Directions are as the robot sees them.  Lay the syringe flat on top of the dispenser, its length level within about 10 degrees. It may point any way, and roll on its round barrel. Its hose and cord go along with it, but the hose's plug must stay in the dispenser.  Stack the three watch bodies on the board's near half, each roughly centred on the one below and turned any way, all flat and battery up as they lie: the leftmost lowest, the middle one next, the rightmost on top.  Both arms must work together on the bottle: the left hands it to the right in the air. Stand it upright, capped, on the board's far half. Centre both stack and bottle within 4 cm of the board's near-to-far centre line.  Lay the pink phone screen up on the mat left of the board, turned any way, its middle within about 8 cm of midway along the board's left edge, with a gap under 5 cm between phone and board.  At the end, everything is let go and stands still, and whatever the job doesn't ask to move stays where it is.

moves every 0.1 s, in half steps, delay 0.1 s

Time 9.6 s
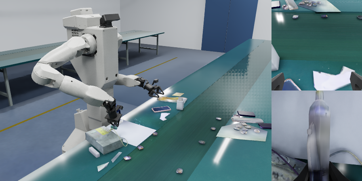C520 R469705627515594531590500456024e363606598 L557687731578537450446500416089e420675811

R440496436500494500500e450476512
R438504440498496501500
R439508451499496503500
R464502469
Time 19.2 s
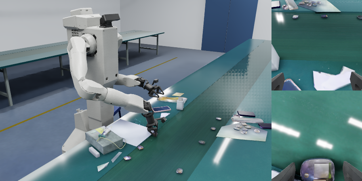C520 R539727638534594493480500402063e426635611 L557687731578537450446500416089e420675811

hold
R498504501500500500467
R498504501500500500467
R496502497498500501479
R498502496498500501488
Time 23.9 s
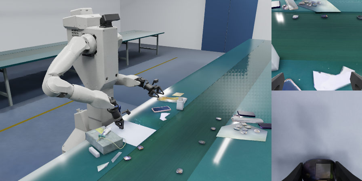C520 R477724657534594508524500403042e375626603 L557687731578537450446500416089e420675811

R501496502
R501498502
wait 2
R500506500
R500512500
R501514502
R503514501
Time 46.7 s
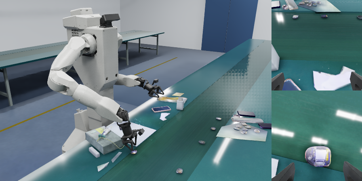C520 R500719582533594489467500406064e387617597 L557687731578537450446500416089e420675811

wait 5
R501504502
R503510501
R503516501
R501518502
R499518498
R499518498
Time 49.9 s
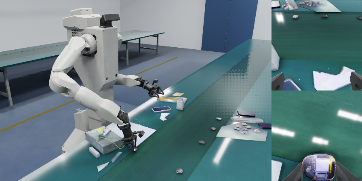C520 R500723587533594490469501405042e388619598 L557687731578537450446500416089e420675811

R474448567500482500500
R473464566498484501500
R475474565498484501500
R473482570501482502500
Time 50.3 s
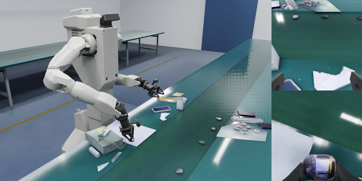C520 R496714600535594493480501402042e381614597 L557687731578537450446500416089e420675811

R473486570500482500500
R471488571500484500500
R482492543500490500500
R480498544501490502500
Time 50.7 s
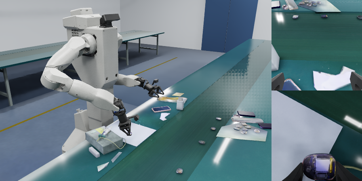C520 R492711614535594498491501400042e377613597 L557687731578537450446500416089e420675811

R478498554498488501500
R474494572500484500500
R479498556503488501500
R480498549500490500500e486510507
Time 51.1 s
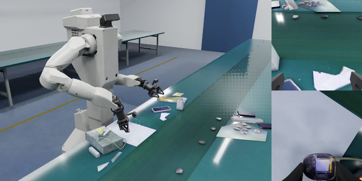C520 R488711624535594500499501400042e375613597 L557687731578537450446500416089e420675811

R477496552498488501500e484512508
R469498572501484502500
R472504559504488503500
R477502552501488502500
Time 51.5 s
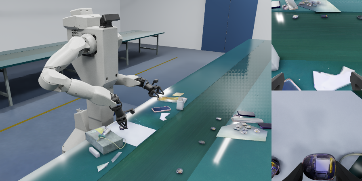C520 R485710635535594503507501400042e373615598 L557687731578537450446500416089e420675811

R480498557498486501500
R478494567498484501500
R484494553502488499500
R483504545501490502500
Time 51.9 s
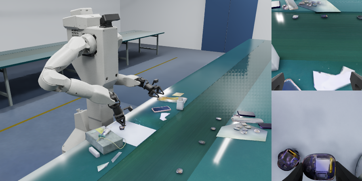C520 R481710645535594506515500401042e373616599 L557687731578537450446500416089e420675811

R486506539500492500500
R489506539500490500500
R488504542500490500500e497518508
R493502526e495516507
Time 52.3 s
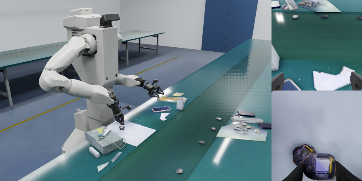C520 R478712651534594507521500402042e373617599 L557687731578537450446500416089e420675811

R492508520
R493512513
R497512511500496500500
R497512511
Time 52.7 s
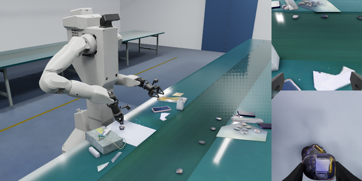C520 R477713655534594508523500403042e373620600 L557687731578537450446500416089e420675811

R497512511
R498512510
R498508510
R498504505
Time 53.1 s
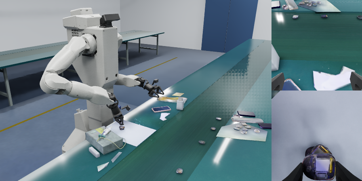C520 R477715657534594509524501403042e373621601 L557687731578537450446500416089e420675811

hold
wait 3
R503504501
R502510499
R500516500
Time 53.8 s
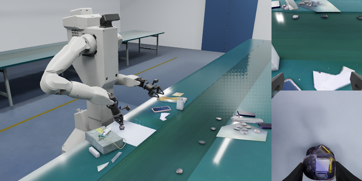C520 R477716657534594508524500403042e373621601 L557687731578537450446500416089e420675811

R498516501
R497516504
R499516503
R499518503
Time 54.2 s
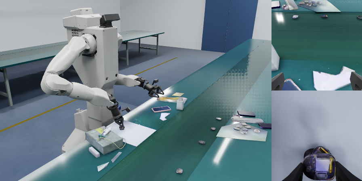C520 R477719657534594508524500403042e374623601 L557687731578537450446500416089e420675811

R499512503e495514507
R497506504501498502526e494510505
R495506507501498502526
R493504504502498504518
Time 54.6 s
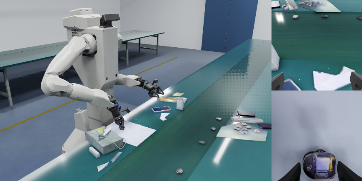C520 R477721657535593508524500403056e374624602 L557687731578537450446500416089e420675811

hold
hold
hold
hold
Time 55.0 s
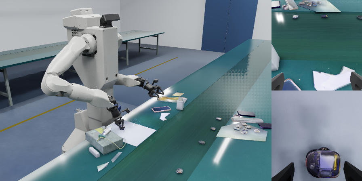C520 R476721658533594509525501403065e373624602 L557687731578537450446500416089e421675812

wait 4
R504478500501498497500 L521504514503516501500
R510454497503496496500 L536506526505528502500
R509462495 L541504533506522499500
R521462489503492492520 L548502536508524498500
R529464492507484487520 L538506521504530503500
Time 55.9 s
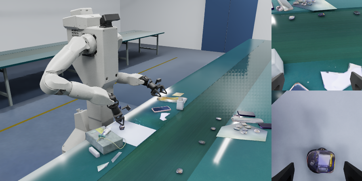C520 R478715657535593512528502404069e373621601 L563688736571539441435502424089e430675822

R520474492504488491512 L533506521504524500500
R535474480504486487500 L552502541507522496500
R547472483510478484500 L542504530504530500500
R535480484508486489500 L531502518504524500500
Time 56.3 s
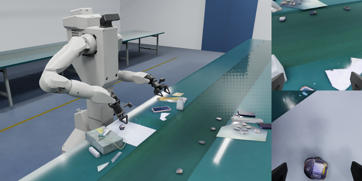C520 R483710657539589522540505408084e373618600 L568690739557541429422501438089e443673832

R542476476504486487500 L550500535508522498500
R550470483511476481500 L548502532504532500500
R558468482513472478500e513500498 L551508534505538502500
R543478478504486487500e505506502 L550502537508522498500
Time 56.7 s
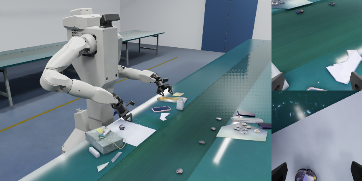C520 R492705654544583535554507416084e375616598 L574691744541544420411501455089e457669841

R538480487507486487500 L549496534506522499500
R535482502513474486500 L543500527504532500500
R554472492514470479500 L554510535507538501500
R570464473511474477500 L569502548508536498500
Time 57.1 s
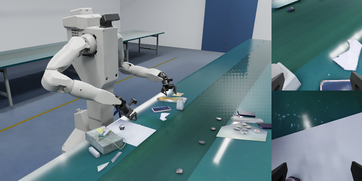C520 R499701652545575548566508426084e378617598 L582693750523547415403502475089e474662848

R570458478512472476500 L570494545506536499500
R563464483513470478500 L566498540506536499500
R562468486514472479500 L562500538506534499500
R543480492507484487500 L547494525504520498500
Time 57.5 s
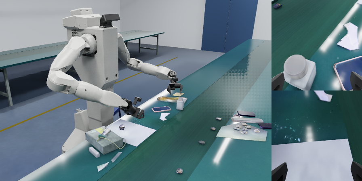C520 R511693648544563564581503441084e386618597 L592695759500551414400502501089e493654850

R521490498502496495500e513514504 L545490522504518498500
R502496508e497510504 L528496515502516499500
R494508505 L537500519504518500500
R492510506 L532498519502516499500
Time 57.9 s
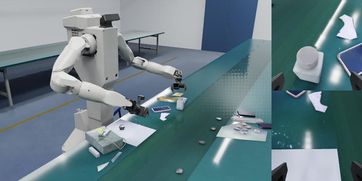C520 R517690646545559567583500444084e390619598 L598695763488553416401501515089e505651846

R496506505 L540500520504520498500
L542504521504524498500
L537516510504520500500
L530518498502514499500e548488462
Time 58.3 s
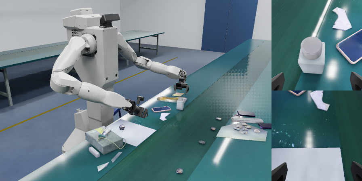C520 R515691647545560567583501444084e390620598 L603697767476555420404500529089e513649841

L520510492499508498500e531486482
L506510490
L504508494
L502512495
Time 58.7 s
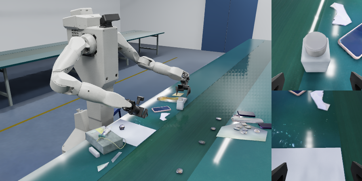C520 R515691647544560567583501444084e390620598 L605701765471556422406500535089e519647836

L499510489
L498512487e506492504
L496516488e506492504
L499510494
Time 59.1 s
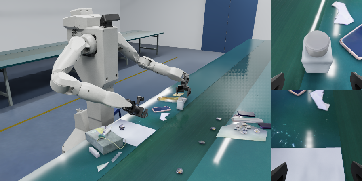C520 R515691647544560567583501444084e390620598 L604704763471555422406500535089e519647836

L507498501
L507494501
L504496500
L505496502
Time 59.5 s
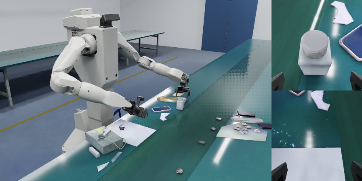C520 R515691647544560567583501444084e390620598 L604705763471555422406500535089e520647836

L504498500
L504496500
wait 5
L494522485
L491540473
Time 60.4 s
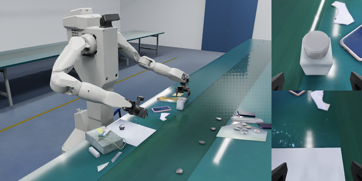C520 R515691647544560567583501444084e390620598 L605704763471556422406500535089e520647835

L488546468
L482540469
L487532475
L493524481
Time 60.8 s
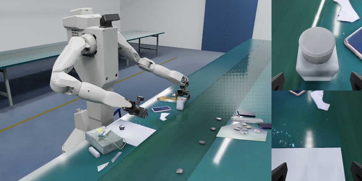C520 R515691647544560567583501444084e390620598 L603711758471556422406500535089e520650832

L496520484e504502494
L493518486e503500496
L493516490
L497512490
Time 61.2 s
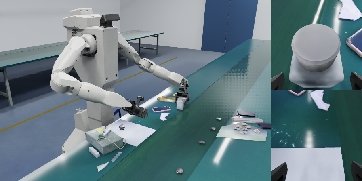C520 R515691647544560567583501444084e390620598 L602715756471556422406500535089e520651830

L496514488
L495514487
L492514488
L492510493501500502460
